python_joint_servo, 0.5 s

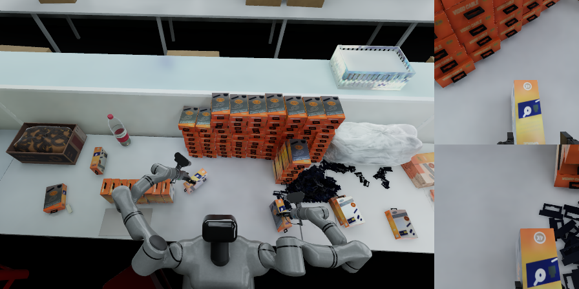R joints -2 62 -115 -97 -101 -49 175, 262 -358 99, 26 21 -94, 20 -97 -16, 46. L joints -51 -75 137 69 90 47 -166, 459 170 149, 30 -32 -90, -73 -69 0, 65. Camera -109 14 1395, 54 0 -84, 0 -100 0
right.servo_j([-0.042, 1.090, -2.014, -1.691, -1.766, -0.847, 3.060])
right.gripper.move(0.046)
left.servo_j([-0.894, -1.306, 2.398, 1.203, 1.572, 0.826, -2.898])
left.gripper.move(0.065)

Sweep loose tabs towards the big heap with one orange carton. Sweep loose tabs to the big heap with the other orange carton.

right.servo_j([-0.036, 1.217, -2.133, -1.944, -2.352, -0.939, 3.514])
right.gripper.move(0.033)
